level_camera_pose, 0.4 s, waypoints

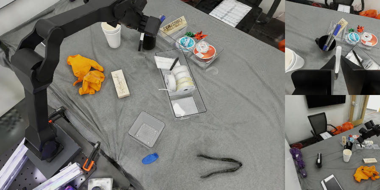R 1 514 571, 40 75 52, 85 -10 -52, 8. Camera 725, 0 89 46, 100 0 0
R500629393540575552585490448008

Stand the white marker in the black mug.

R503617418552538577583499444000
